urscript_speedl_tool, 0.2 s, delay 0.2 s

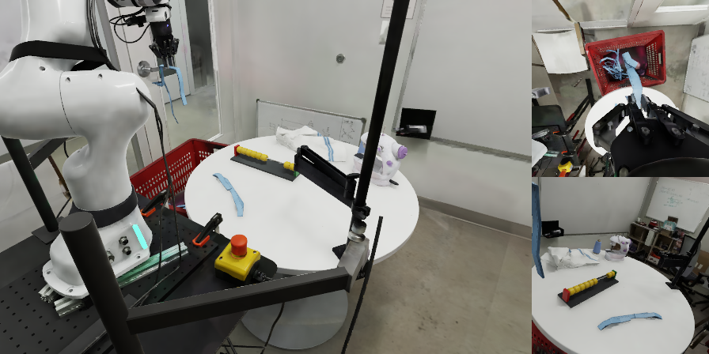R -382 282 1263, 2 100 8, 58 -8 81, 19. Camera 687, 0 54 84, 100 0 0

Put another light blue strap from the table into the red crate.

speedl(in_tool([0.005, -0.013, 0.275, 0.01, 0.00, -0.06]), a=5)
rq_move(254)
